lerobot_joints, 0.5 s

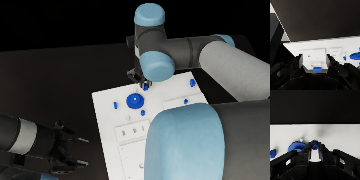R joints -175 -55 88 -123 -90 -9, 657 -56 62, 0 0 -100, 24 -97 0, 14. L joints -194 -81 139 -163 -130 -113, 402 130 98, 5 -67 -74, 100 7 0, 51. Camera 153 -10 755, 57 -1 -82, -2 -100 0
{"right_j1.pos": -175.0, "right_j2.pos": -55.2, "right_j3.pos": 88.0, "right_j4.pos": -122.6, "right_j5.pos": -90.0, "right_j6.pos": -8.6, "right_grip.pos": 17, "left_j1.pos": -193.8, "left_j2.pos": -81.2, "left_j3.pos": 139.3, "left_j4.pos": -163.1, "left_j5.pos": -129.6, "left_j6.pos": -112.9, "left_grip.pos": 61}

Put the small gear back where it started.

{"right_j1.pos": -180.5, "right_j2.pos": -56.0, "right_j3.pos": 93.1, "right_j4.pos": -126.9, "right_j5.pos": -90.0, "right_j6.pos": -14.1, "right_grip.pos": 0, "left_j1.pos": -193.8, "left_j2.pos": -81.2, "left_j3.pos": 139.3, "left_j4.pos": -163.1, "left_j5.pos": -129.6, "left_j6.pos": -112.9, "left_grip.pos": 61}
